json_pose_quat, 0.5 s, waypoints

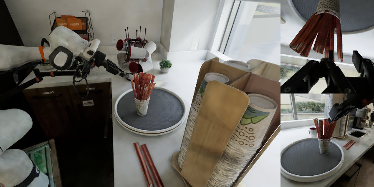R 532 134 278, 72 -31 -62, 31 94 -12, 35. Camera 251 -504 633, 43 70 -57, 85 -53 0
{"arm": {"position": [0.532, 0.134, 0.278], "rotation": [0.418, 0.116, 0.893, -0.120], "gripper": 0.035}}

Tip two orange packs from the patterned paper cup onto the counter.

{"arm": {"position": [0.559, 0.141, 0.275], "rotation": [0.413, 0.148, 0.889, -0.135]}}
